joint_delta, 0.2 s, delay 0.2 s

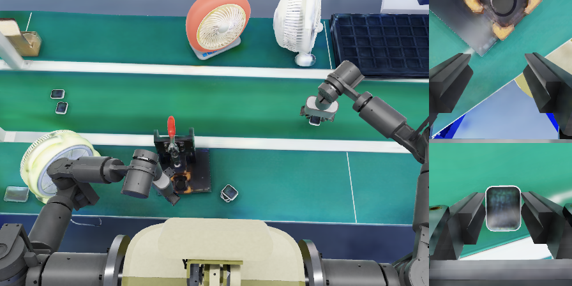R joints -8 70 0 -61 66 79 58, 574 -355 60, 27 -18 -95, -25 -96 11, 36. L joints 30 89 -19 -112 -65 117 -60, 276 160 88, 2 -1 -100, -64 -77 -1, 53. Camera -31 9 1236, 39 0 -92, 2 -100 1

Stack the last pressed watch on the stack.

R501536493470501505524490 L500500500500500500500502
